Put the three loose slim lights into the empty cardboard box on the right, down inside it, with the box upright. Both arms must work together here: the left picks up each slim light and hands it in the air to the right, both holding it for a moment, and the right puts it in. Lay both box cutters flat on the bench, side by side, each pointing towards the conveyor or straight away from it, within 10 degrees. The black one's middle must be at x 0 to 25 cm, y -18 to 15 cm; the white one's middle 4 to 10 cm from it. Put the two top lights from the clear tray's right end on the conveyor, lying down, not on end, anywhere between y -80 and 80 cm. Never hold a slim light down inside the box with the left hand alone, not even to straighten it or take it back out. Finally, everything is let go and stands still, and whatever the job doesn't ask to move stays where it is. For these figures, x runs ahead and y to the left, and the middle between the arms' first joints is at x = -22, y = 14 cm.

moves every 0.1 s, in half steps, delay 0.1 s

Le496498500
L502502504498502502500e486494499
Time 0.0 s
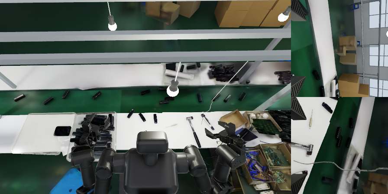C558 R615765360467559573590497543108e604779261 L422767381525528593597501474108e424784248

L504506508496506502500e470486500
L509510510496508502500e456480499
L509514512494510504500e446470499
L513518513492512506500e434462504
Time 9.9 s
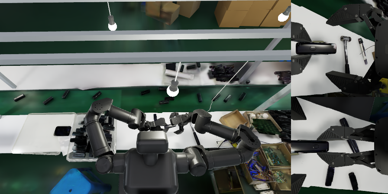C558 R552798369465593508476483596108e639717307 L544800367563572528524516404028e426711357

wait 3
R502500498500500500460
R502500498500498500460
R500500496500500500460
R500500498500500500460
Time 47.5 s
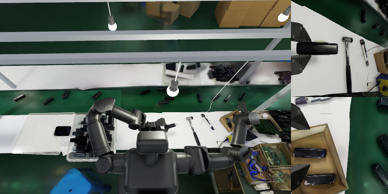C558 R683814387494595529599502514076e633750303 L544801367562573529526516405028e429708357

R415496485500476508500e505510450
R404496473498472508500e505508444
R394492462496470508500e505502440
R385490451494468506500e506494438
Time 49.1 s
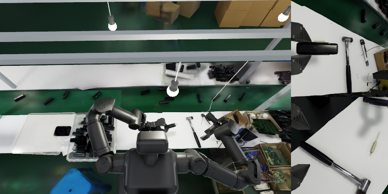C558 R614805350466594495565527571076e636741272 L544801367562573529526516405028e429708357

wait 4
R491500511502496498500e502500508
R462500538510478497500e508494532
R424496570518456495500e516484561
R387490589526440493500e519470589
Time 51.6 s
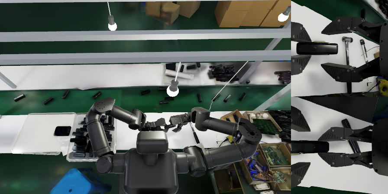C558 R553797368467594508475483595049e636701311 L544801367562573529526516405028e429708357

R500498500500500500466
R500500500500500500477
R502500500500500500487
R502500500500500500488
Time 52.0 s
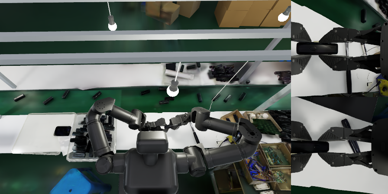C558 R553797368467594508474483595027e636701311 L544801367562573529526516405028e429708357

R500500500500500500488
R500500500500500500488
hold
L500500498500500500540
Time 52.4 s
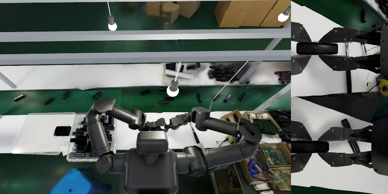C558 R553797368467594508474483595027e636701311 L544801367562573529526516405028e429708357

L500500498500500500540
L500500500500500500538
L500500500500500500519
L500500500500500500508
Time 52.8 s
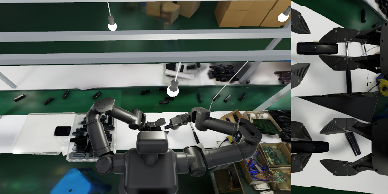C558 R553797368467594508474483595027e636701311 L544801367562573529526516405070e429708357

hold
hold
hold
R504502500498502500490e500500498
R518510499494506500490e500496496
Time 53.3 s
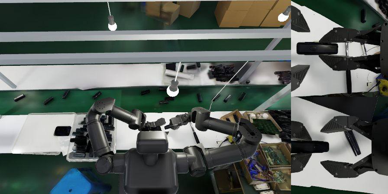C558 R553797368467594507475484595027e636701310 L544801367562573529526516405072e429708357

R540522500488514499490e498488494
R562530500484520495490e496480492
R582532501482526495490e495474488
R600532498482532495490e495468482
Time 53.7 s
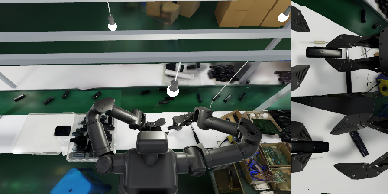C558 R563803367469595501487495599027e635698309 L544801367562573529526516405072e429708357

R618530499482540493490e495466478
R632526500484544493490e495466474
R642518500486546493490e494466470
R648512495490550495490e494468464
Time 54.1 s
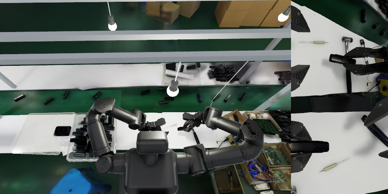C558 R589808366472596497517508598027e634692304 L544801367562573529526516405072e429708357

R648504492492550494490e494470460
R643498486496548494490e494472460
R629492483498542496490e494476462
R611490482500536496490e494482466
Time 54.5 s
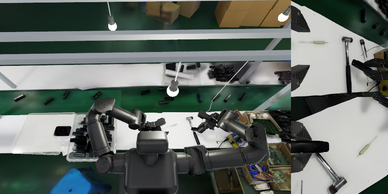C558 R616808364473596502548512587027e633687297 L544801367562573529526516405072e429708357

R585490485502528496490e497486474
R554494491502516496490e497492484
R524496497502506498490e498496494
R508498502
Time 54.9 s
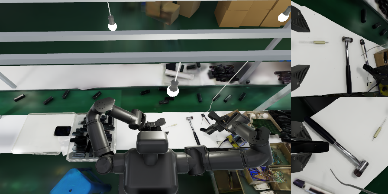C558 R627807361475597505559511580027e633685293 L544801367562573529526516405072e429708357

R506498502
R504498502
R504498502
R504498502
hold
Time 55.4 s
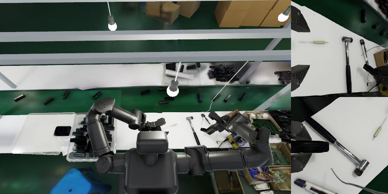C558 R627807361476597506559510580027e633685293 L544801367562573529526516405072e429708357

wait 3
R511500509502504500490e502504502
R536500534508512498490e508516502
R572502562514520493490e516534501
R605502582520530491490e522550503
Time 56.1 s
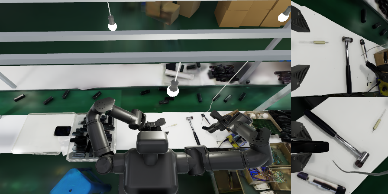C558 R635807367479597512566505575027e634688293 L544801367562573529526516405072e429708357

R630498595524538491490e524560507
R646498592526544493490e523568509
R655502581526548493490e521574513
R656508561522550493490e517574515
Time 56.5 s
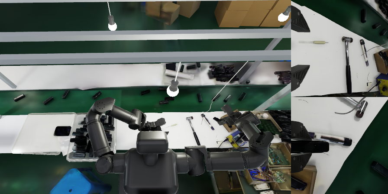C558 R665807386493594534585488551027e638700295 L544801367562573529526516405072e429708357

R647514540518548495490e513572517
R628514527516544495490e507566518
R603516514514538497490e503554518
R572518504510528499490e501542514
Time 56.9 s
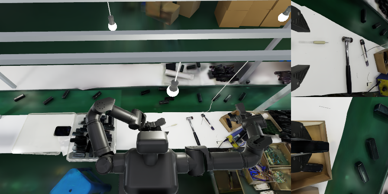C558 R693809392509589544596480519027e640713298 L544801367562573529526516405072e429708357

R544516497504516500490e501526510
R514508499500506502490e500512506
hold
R496502502
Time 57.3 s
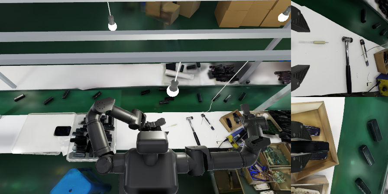C558 R699811391513588545597480512027e640717299 L544801367562573529526516405072e429708357

R496502500
R496502500
R496502500
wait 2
L487504513500496502500e496496498
L447514551499482510500e479488491
L391528598495462518500e459480482
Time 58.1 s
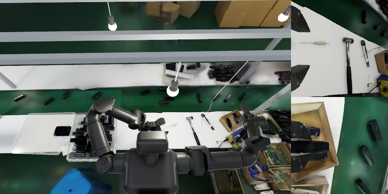C558 R698811391512589545597480512027e640717299 L539802370558575531530515406072e426707355

L335532634493446524500e442472471
L286530643492434527500e428468460
L251520633487424525500e417468449
L231512602481418521500e414470439
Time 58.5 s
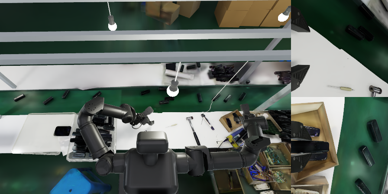C558 R698811391512589545597480512027e640717299 L498809397526586544567517428072e413702348

L229504564479416515500e414476431
L247500525476418507500e418486425
L281500489472422500500e424496424
L324500466473430492500e434504428
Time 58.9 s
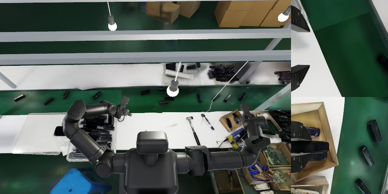C558 R698811391512589545597480512027e640717299 L446810402497595531596512475072e397699334

L367500456477440487500e444510433
L405502453479452487500e457512444
L440502463485466487500e470512460
L467502480492480492500e483508475
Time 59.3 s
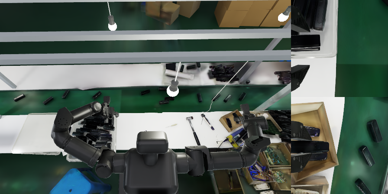C558 R698811391512589545597480512027e640717299 L426811392498599515600501510072e387700323

L488500493496492498500e493504490
hold
hold
hold
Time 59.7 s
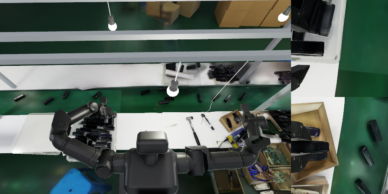C558 R698811391512589545597480512027e640717299 L424810392498599513599500513072e386701321

hold
R502512502 L498508498500500498473
R504524502502500498490 L498516496500500498473
R504522500 L498516494500502500480
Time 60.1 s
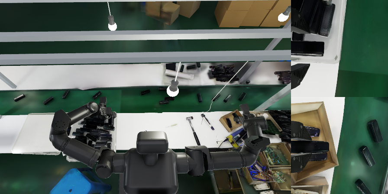C558 R698813392512588546597480512027e640718300 L424812391499599513599499513052e385702321

R506524496 L498512496500502500493
R506526498 L500510496
R504532498 L500510496
R506530496 L500508496
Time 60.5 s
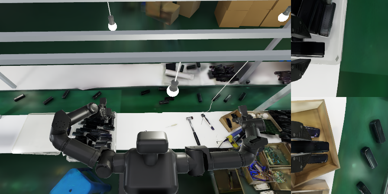C558 R698818392512588546597480512027e640722301 L424814391499599513599499513046e385703321

R506530498 L500508496
R506530498 L500510496
R504528498 L500518498
R506524496 L502528498
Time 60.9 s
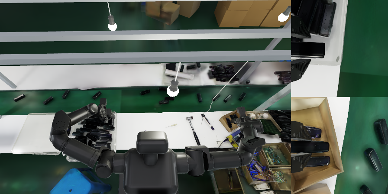C558 R698824392512588546597480512027e640725302 L424816390499599513599499513046e385703321

R506516496 L500524498
R506510498 L500514500
R506508498 L500508502
R504504500500500500514 L500504502500502502469
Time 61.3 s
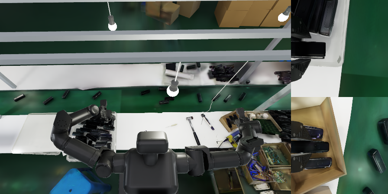C558 R698827392513588546597480512027e639728303 L424819390499599513599499513046e385705322

R506500500500500500510 L500502502500502500469
R506496500500500498507 L500500504502500500477
R504496500 L500500502502500500484
R502490500 L500492500500500500484
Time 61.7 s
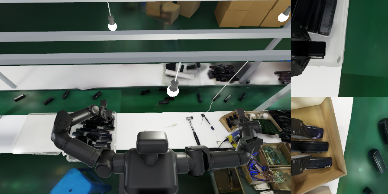C558 R698827392512588545597480513036e639728303 L424820390499599513599499513032e385705322

R504482498 L500484500500500500484
R504476498 L500484502
R504474500 L500490502
R504476500 L502494498
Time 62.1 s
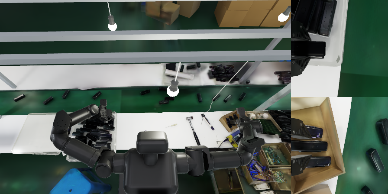C558 R698824391513588545597480513036e640725302 L424817390499599513599499513032e385704322

R502478502 L500494500
R502480502 L502494500
R502482502 L500494500
R502482502 L500494500
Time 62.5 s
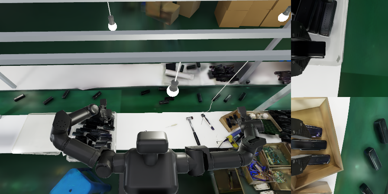C558 R699820391513588545597479513036e640723301 L424816390499599513599499513032e385704321

R502484500 L500496500
R500484500 L502496500
R500486500 L502496500
R502490500
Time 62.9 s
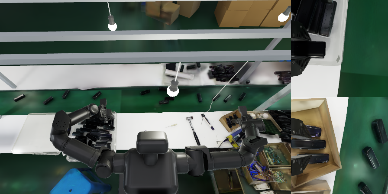C558 R698818391513588545597479513036e640721301 L424816390499599513599499513032e385703321

R502482502500500500516 L500492500
R502472502500500500516 L500484500
R502468504502500500512 L500484500
R502482502502500500505 L502492500
